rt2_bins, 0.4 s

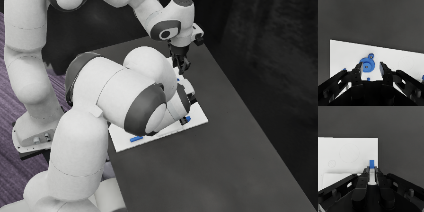R 469 56 54, 35 -2 -94, -3 -100 1, 11. L 548 263 104, 0 0 -100, 10 -99 0, 40. Camera 86 -585 1140, 24 54 -80, 91 -41 0

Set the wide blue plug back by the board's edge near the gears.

0 127 128 119 127 128 127 255 127 128 129 128 128 126 135
